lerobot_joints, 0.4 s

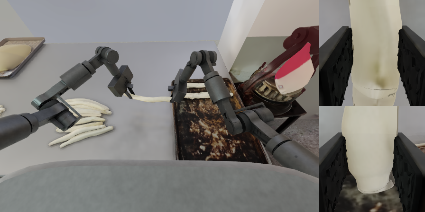R joints 156 -101 -103 -42 20 99 -63, 599 -64 151, 8 25 -96, 99 -12 5, 27. L joints -140 -90 136 -59 -45 87 70, 637 194 139, 1 -26 -97, -94 31 -10, 26. Torso joints 428. Base. Camera 63 -2 808, 59 2 -81, 1 -100 -1
{"right_j1.pos": 156.0, "right_j2.pos": -101.0, "right_j3.pos": -102.7, "right_j4.pos": -41.6, "right_j5.pos": 20.4, "right_j6.pos": 98.7, "right_j7.pos": -63.1, "right_grip.pos": 28, "left_j1.pos": -139.7, "left_j2.pos": -89.9, "left_j3.pos": 136.1, "left_j4.pos": -59.3, "left_j5.pos": -44.9, "left_j6.pos": 87.0, "left_j7.pos": 70.0, "left_grip.pos": 27, "t1.pos": 427.9, "forward.pos": 0.0, "left.pos": 0.0, "turn_left.pos": 0.0}

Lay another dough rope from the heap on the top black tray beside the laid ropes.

{"right_j1.pos": 156.0, "right_j2.pos": -101.0, "right_j3.pos": -102.7, "right_j4.pos": -41.6, "right_j5.pos": 20.4, "right_j6.pos": 98.7, "right_j7.pos": -63.1, "right_grip.pos": 26, "left_j1.pos": -139.7, "left_j2.pos": -89.9, "left_j3.pos": 136.1, "left_j4.pos": -59.3, "left_j5.pos": -44.9, "left_j6.pos": 87.0, "left_j7.pos": 70.0, "left_grip.pos": 25, "t1.pos": 427.9, "forward.pos": 1.3, "left.pos": -19.1, "turn_left.pos": -1.5}
